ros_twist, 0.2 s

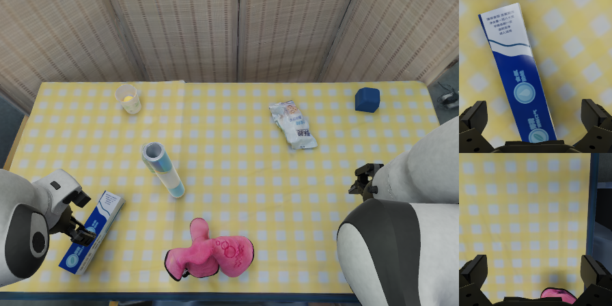R 330 -253 320, 0 0 -100, -100 1 0, 85. L 326 361 143, 0 0 -100, -60 -80 0, 85. Camera 220 -19 854, 40 2 -92, 3 -100 -1

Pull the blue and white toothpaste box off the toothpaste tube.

right_twist: {linear: {x: 0.000, y: 0.000, z: 0.000}, angular: {x: 0.00, y: 0.00, z: 0.00}}
right_gripper: {position: 0.085}
left_twist: {linear: {x: -0.003, y: 0.032, z: -0.097}, angular: {x: -0.01, y: 0.02, z: 0.46}}
left_gripper: {position: 0.085}
